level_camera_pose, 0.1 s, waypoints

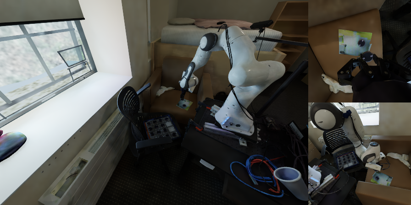R 334 793 1015, 3 100 1, -50 2 -87, 45. Camera 618, 0 65 76, 100 0 0
R584698504503600501450502413045

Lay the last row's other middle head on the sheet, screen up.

R587714518501600500453500412027
